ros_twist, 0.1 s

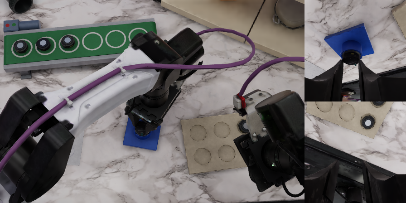R 172 -196 117, 28 17 -95, 52 -86 0, 43. L 275 33 52, -1 1 -100, -52 -85 0, 23. Camera 23 18 853, 35 0 -94, 3 -100 1

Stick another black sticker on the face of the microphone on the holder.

right_twist: {linear: {x: 0.000, y: 0.000, z: 0.000}, angular: {x: 0.00, y: 0.00, z: 0.00}}
right_gripper: {position: 0.044}
left_twist: {linear: {x: 0.000, y: 0.000, z: 0.079}, angular: {x: 0.02, y: 0.02, z: -0.06}}
left_gripper: {position: 0.048}
